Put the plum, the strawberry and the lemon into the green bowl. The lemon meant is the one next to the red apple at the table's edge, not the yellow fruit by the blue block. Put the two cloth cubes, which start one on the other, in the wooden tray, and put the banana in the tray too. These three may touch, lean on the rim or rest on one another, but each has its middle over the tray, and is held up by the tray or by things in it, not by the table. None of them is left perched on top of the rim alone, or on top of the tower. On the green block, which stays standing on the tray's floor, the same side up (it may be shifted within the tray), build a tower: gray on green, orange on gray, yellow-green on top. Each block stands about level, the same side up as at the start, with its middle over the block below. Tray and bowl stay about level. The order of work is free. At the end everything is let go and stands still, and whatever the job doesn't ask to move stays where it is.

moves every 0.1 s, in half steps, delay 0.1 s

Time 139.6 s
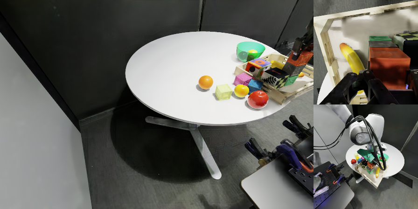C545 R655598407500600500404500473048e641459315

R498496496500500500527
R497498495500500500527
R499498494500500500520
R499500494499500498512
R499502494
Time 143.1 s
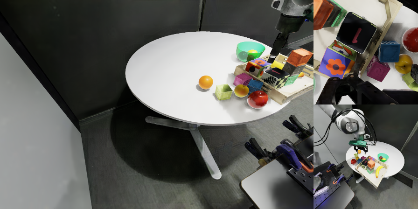C545 R614591396501600499442500419085e633454304

R427538498503460501500
R422542498502458504500
R432538500502462504500
R428542500502460504500
R423544500502458504500
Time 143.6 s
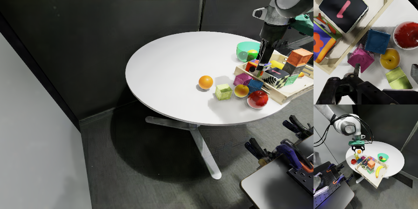C545 R601596392501600499461500408085e629455307

R431540503502462504500
R424544502502460504500
R418546503502458504500
R425542508502462504500
R425540510502464504500
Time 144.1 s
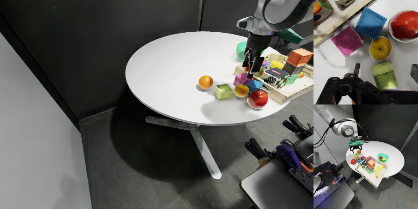C545 R588602388502600499484500401085e626458310

R431538512502466504500
R438536513500470504500
R445534514500474504500
R457528517500480504500
R463526519500482504500
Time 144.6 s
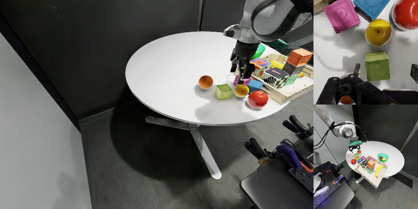C545 R579606386502600499500499400085e623460314

R464522519500484504500
R466522518502486504500
R465522516503486505500
R465522516501486506500
R466522513500486504500
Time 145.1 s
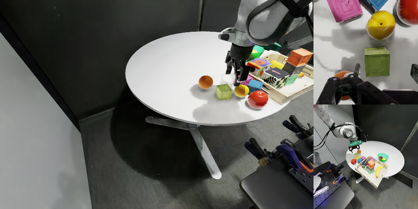C545 R576608386502600500507500400085e621462316

R470520516500488504500
R474518516500490504500
R480514518500494504500
R482514519500494504500
R484512518500496504500
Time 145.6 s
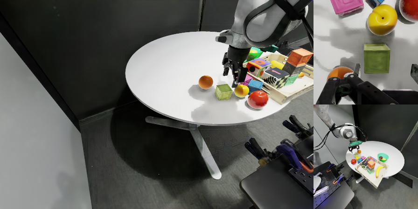C545 R574609386502600500510499400085e620463317

R484512518500496504500
R487512515
R490510511
R494506505
hold
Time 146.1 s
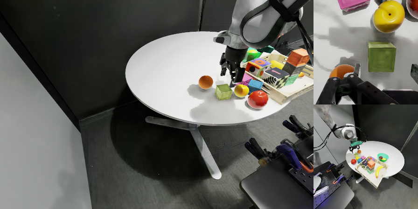C545 R572611388501600500512500401085e620464319

hold
R501496497
R501496497
R501496497
R501496497
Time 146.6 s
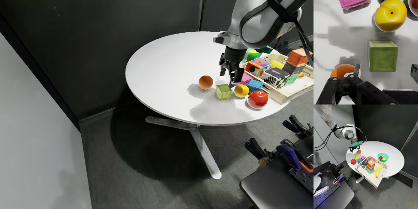C545 R571611388500600499512499401085e620465320

R503496497
R503496497
R503496497
R503496497
R503516497502498499500
R503534497502496499500
R503552497
R504562498
R505562502
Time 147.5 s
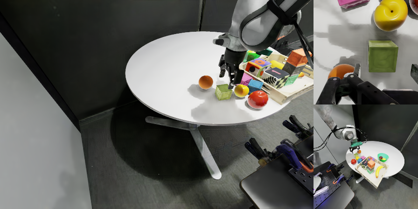C545 R571614387499600500512500401085e619466321

R504556505
R503542507
R502536508
R501532511
R499532512
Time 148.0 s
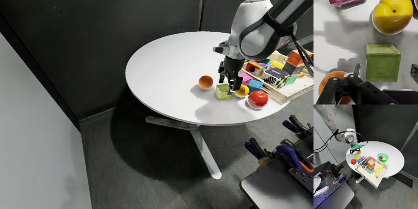C545 R572621386498600499513499401085e618469325

R499534512
R499534512
R499532512
R501526511
R501520511
